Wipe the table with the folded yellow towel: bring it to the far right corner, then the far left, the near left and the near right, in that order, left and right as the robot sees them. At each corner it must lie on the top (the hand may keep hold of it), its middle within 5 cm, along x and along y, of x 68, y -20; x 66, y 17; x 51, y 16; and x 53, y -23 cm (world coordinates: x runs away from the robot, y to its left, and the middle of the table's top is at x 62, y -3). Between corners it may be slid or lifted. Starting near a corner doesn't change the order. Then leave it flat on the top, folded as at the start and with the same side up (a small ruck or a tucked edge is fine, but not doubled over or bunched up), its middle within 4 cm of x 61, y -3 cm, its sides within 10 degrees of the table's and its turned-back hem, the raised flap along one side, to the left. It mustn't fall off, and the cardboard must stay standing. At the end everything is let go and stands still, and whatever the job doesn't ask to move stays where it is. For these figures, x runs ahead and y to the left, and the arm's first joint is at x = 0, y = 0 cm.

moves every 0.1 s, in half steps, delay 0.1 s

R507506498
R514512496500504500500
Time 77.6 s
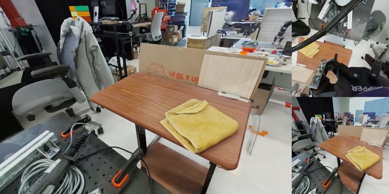C532 R445493363496599484408503539088e407416259

R535528489503508499500
R556542485504512499500
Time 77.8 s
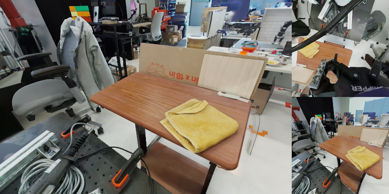C532 R446494362496599484408503540088e407416259

R584564476507518498500
R606578468507522498500
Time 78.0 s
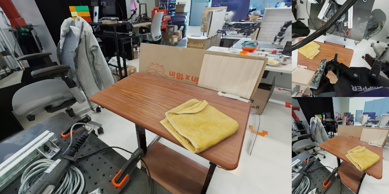C532 R451497361495599486410502544088e408416259

R623594462507524498500
R632602459509524499500
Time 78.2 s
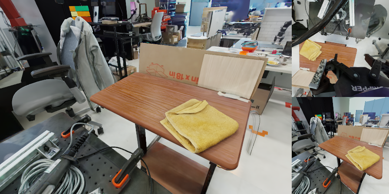C532 R459504359494599488414501551088e409416260

R635606457510526497500
R635606457510528497500
